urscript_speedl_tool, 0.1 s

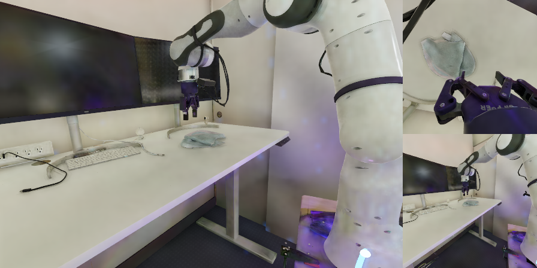R -54 139 897, 0 100 -1, -39 -1 -92, 88. Camera 284, -1 23 97, 100 3 0

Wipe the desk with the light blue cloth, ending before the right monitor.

speedl(in_tool([0.001, 0.001, -0.003, 0.00, 0.00, 0.00]), a=5)
rq_move(1)
